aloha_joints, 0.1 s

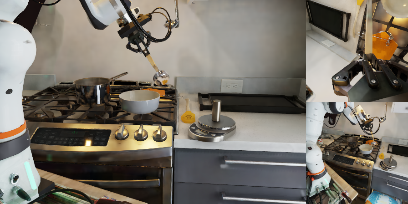R joints -4 26 13 -94 -44 140 -1, 772 35 270, 45 -32 -84, -46 71 -52, 18. Camera -318 -554 414, 85 43 -30, 45 -89 -1
[-0.070, 0.457, 0.225, -1.648, -0.765, 2.439, -0.019, 0.20]

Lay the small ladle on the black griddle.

[-0.162, 0.466, 0.262, -1.687, -0.728, 2.554, -0.267, 0.00]
